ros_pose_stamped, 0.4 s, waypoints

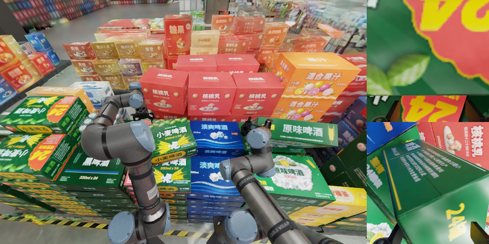R 422 -486 1231, 60 -58 -56, 48 -29 82, 88. L 629 262 1094, -14 -4 -99, -25 97 -1, 87. Camera -120 -32 1865, 71 2 -71, -1 -100 -3
right_pose: {position: {x: 0.4216, y: -0.4864, z: 1.2308}, orientation: {x: 0.789, y: 0.395, z: 0.156, w: 0.444}}
right_gripper: {position: 0.0875}
left_pose: {position: {x: 0.6292, y: 0.2624, z: 1.0942}, orientation: {x: 0.124, y: -0.990, z: 0.012, w: 0.071}}
left_gripper: {position: 0.0870}

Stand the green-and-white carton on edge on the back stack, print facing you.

right_pose: {position: {x: 0.4318, y: -0.4714, z: 1.2321}, orientation: {x: 0.677, y: 0.547, z: 0.207, w: 0.446}}
right_gripper: {position: 0.0874}
left_pose: {position: {x: 0.6292, y: 0.2624, z: 1.0941}, orientation: {x: 0.125, y: -0.990, z: 0.012, w: 0.071}}
